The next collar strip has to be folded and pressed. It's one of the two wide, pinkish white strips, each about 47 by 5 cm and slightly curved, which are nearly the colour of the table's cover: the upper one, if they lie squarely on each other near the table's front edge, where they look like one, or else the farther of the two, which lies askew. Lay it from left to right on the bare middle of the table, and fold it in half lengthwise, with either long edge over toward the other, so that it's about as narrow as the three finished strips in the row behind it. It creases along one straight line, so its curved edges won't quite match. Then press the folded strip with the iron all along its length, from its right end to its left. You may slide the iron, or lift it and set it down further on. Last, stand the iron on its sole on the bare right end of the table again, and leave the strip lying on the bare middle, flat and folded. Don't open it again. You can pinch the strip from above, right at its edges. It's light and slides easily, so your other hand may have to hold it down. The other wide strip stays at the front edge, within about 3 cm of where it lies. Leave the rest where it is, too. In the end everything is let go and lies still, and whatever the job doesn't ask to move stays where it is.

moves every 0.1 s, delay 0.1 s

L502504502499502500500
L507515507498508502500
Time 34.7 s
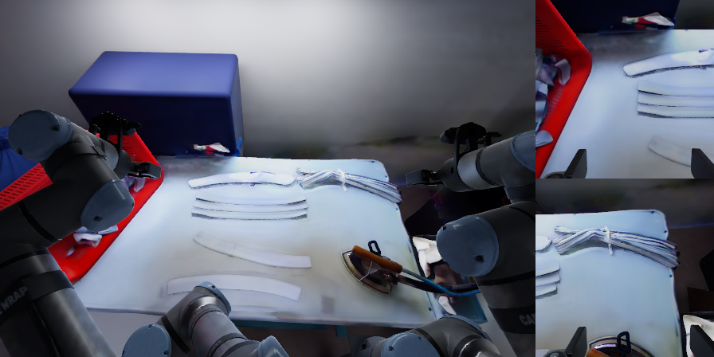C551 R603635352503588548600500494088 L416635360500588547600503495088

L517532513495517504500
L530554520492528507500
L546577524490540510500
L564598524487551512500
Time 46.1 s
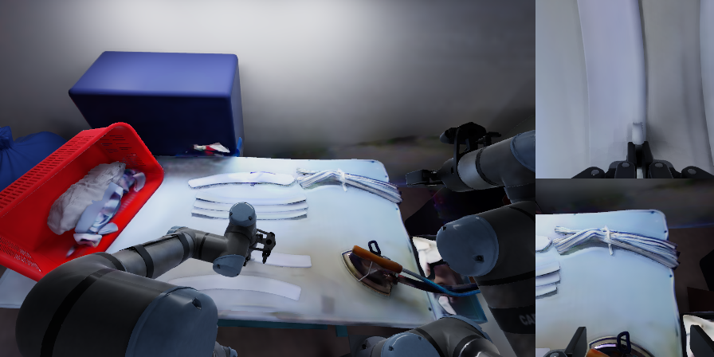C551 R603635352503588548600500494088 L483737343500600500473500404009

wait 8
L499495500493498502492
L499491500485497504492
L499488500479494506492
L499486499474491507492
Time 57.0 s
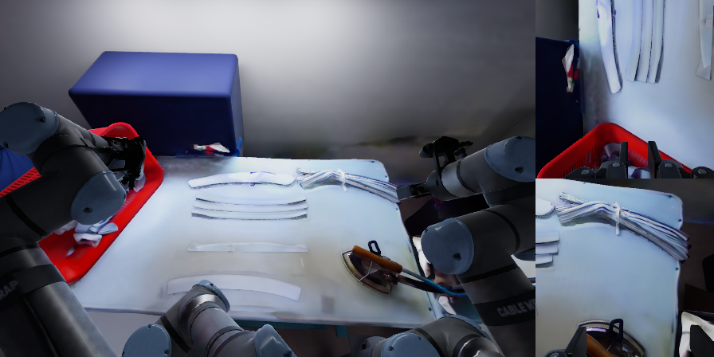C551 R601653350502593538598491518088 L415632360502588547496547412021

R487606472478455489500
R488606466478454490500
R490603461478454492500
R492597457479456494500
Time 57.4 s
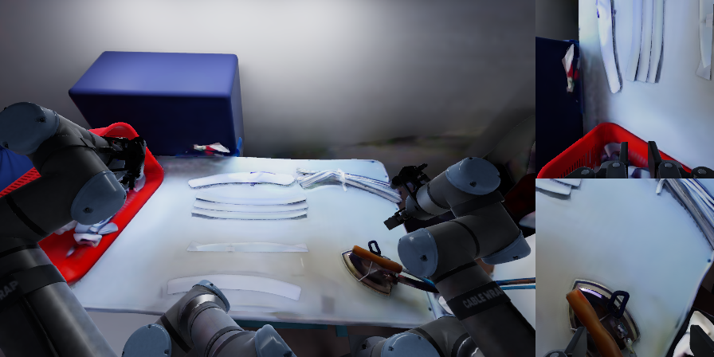C551 R598678344501598521583488554088 L415632360502588547496547412021

R493588456481459496500
R495576458483464498500
R496562463486470499500
R498545472490478500500
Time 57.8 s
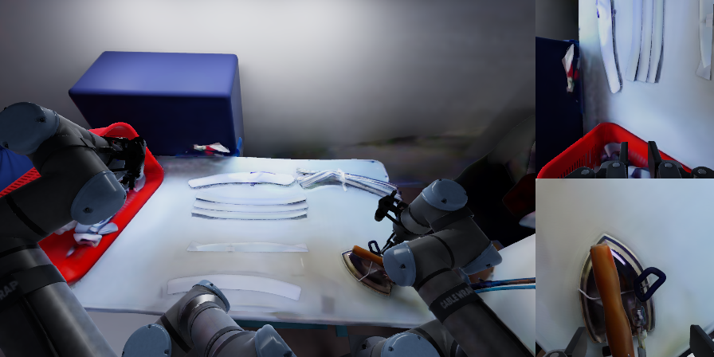C551 R597698334500600506561496579088 L415632360502588547496547412021

R499529481493486500500
R499516489496492500500
R499509494498496500500
R499504497
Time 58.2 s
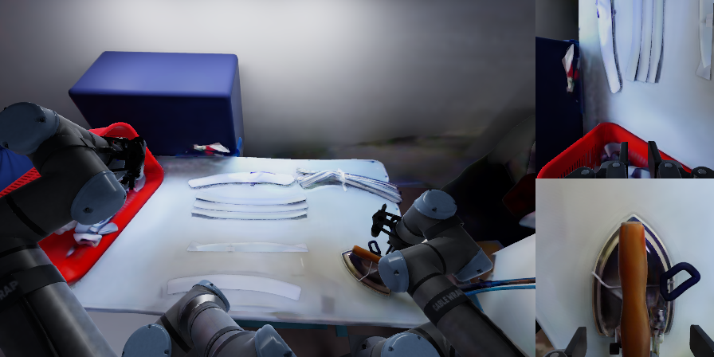C551 R597705329500600500552500586088 L414632360502588547496547412021

R500502499
hold
hold
hold
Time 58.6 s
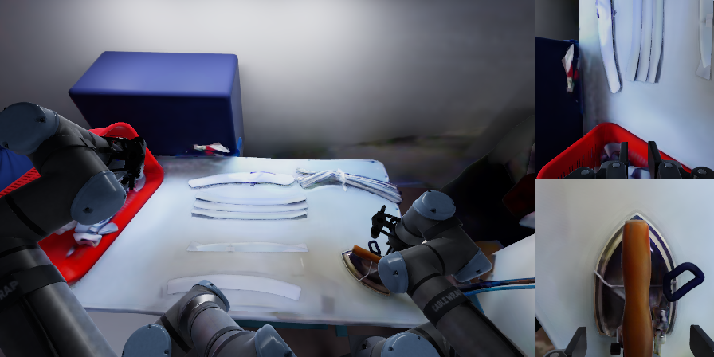C551 R597705329500600500551500586088 L414632360502588547496547412021

R502505500500500500475
R503509500500500500475
R504511499500500500475
R503513499
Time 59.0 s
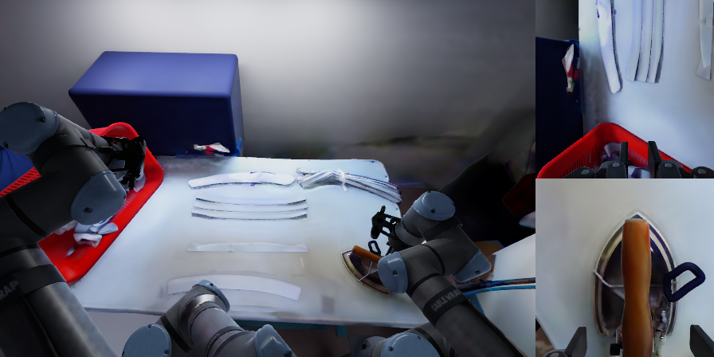C551 R597707329500600500551500586077 L414632360502588547496547412021

R502514499500500500486
R502514500
R501513500
R501511500
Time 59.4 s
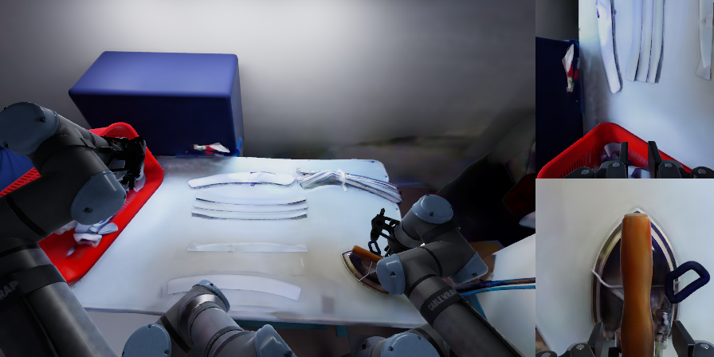C551 R598710329500600500550500586063 L414632360502588547496547412021

R501510500
R501509500
R500509500
R500508500
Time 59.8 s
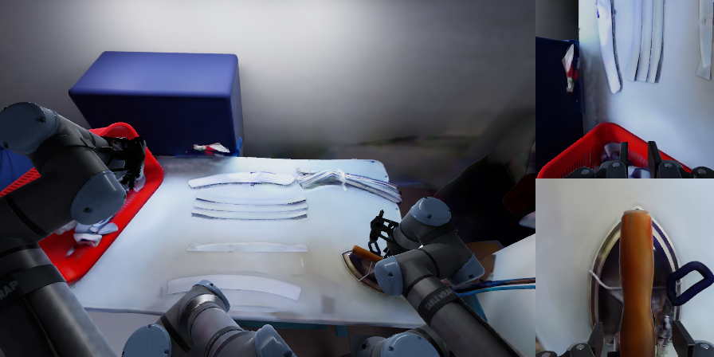C551 R598712329500600500550500586063 L414632360502588547496547412021

R500507500
R500506500
R500505500
R500505500
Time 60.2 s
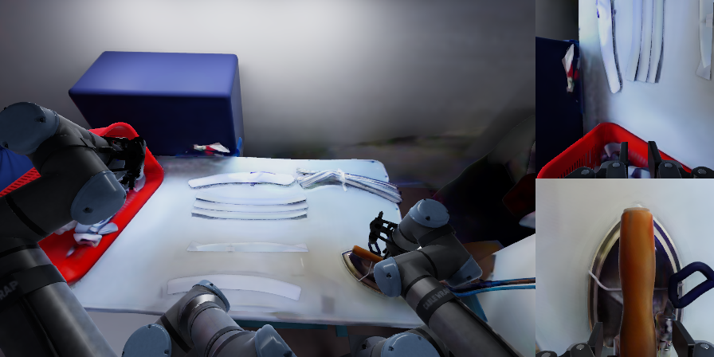C551 R598714329500600500550500586063 L415632360502588547496547412021

R500505500
R500505500
R500504500
R500504500
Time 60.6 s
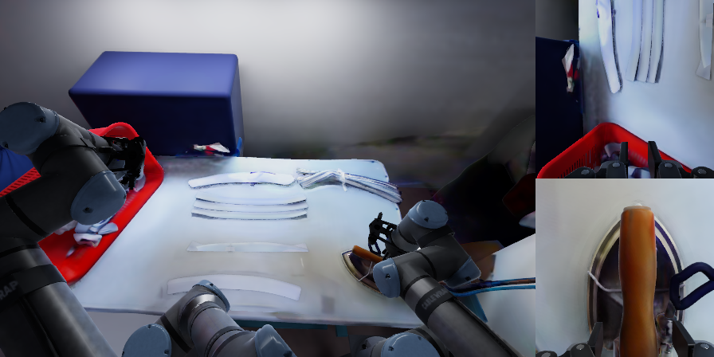C551 R598715329500600500550500586063 L415632360502588547496547412021

R500504500
R500504500
R500504501
R500504501
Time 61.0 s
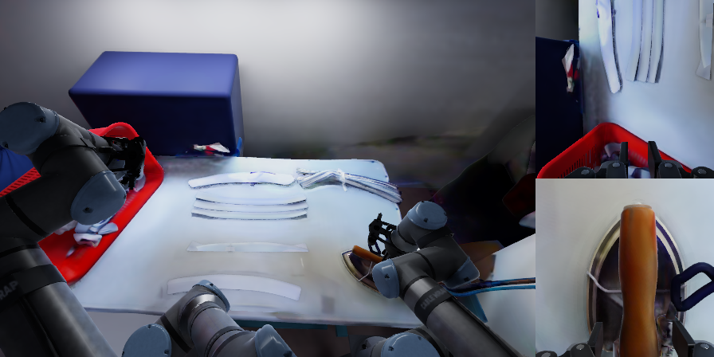C551 R598716329500600500550500586063 L415632360502588547496547412021

R500504501
R500504500
R500503500
hold
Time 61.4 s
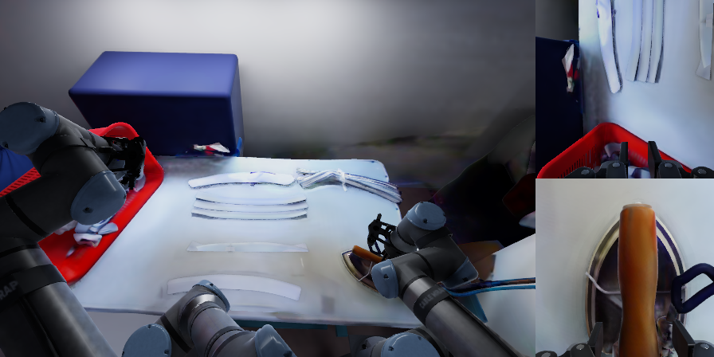C551 R598717329500600500550500586063 L415632360502588547496547412021

hold
hold
hold
hold
R500500500500500500460
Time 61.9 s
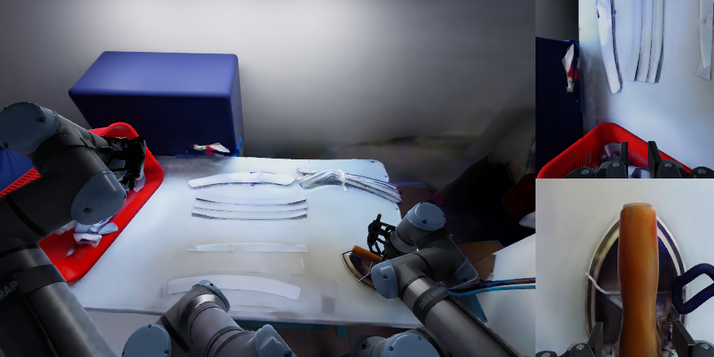C551 R598718329500600500550500586063 L415632360502588547496547412021

R500500500500500500460
R500500500500500500460
hold
R500500500500500500460
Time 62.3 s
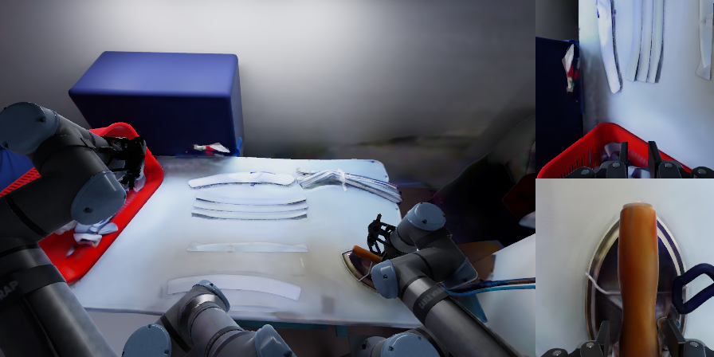C551 R598718329500600500550500586037 L415632360502588547496547412021

R500500500500500500463
R500500500500500500473
R500500500500500500473
R500500500500500500473
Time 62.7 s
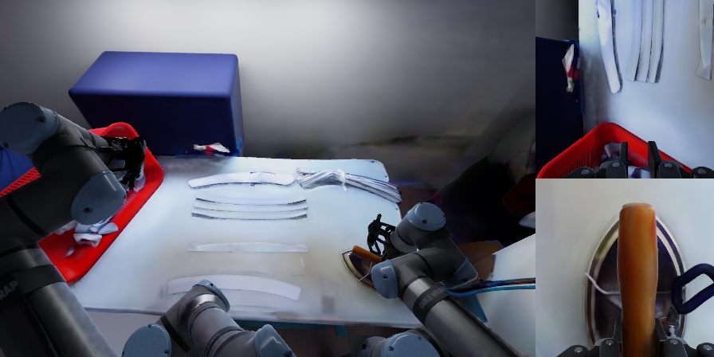C551 R598718329500600500550500586028 L414632360502588547496547412021

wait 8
R500494500
R500488500
R500474500
R500460502
R500464502
R500473501
